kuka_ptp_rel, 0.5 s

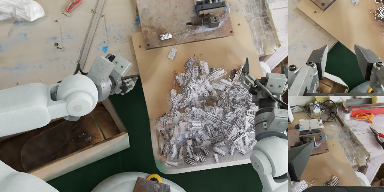R joints -64 44 20 132 54 -33 32, 533 -214 173, 95 13 -27, 14 -99 0, 98. L joints -13 -17 54 -135 -117 36 -48, 419 155 84, 53 -28 -80, -39 -92 6, 43. Camera 109 30 1090, 25 6 -97, 25 -97 0

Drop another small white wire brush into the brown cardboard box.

L: PTP_REL {A1 -0.43, A2 -25.61, A3 0.85, A4 15.09, A5 -8.65, A6 -11.21, A7 -18.50}
